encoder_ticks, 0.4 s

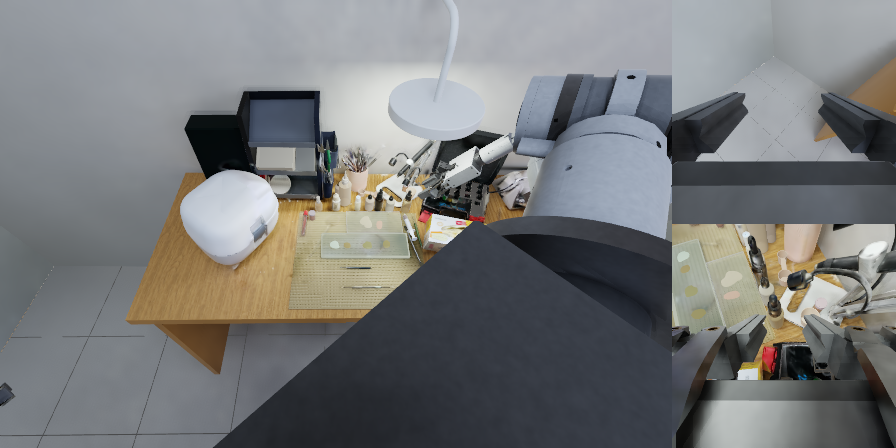R joints 78 -69 -22 -68 59 84 -81, 471 -747 107, 52 25 -82, 45 -89 2, 43. L joints 77 97 -98 -80 11 44 -17, 695 469 83, 73 -1 -68, 1 -100 2, 74. Torso joints 59. Base. Head -40 52. Camera 94 -39 873, 47 -40 -79, -65 -76 0
2939,1268,1798,1272,2717,3003,1125,43,2929,3148,931,1133,2173,2552,1852,74,59,0,0,2048,1588,2639

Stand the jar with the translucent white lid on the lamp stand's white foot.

2968,1151,1711,1074,2594,2976,1345,44,2929,3148,931,1133,2173,2552,1852,74,59,0,0,2044,1589,2640
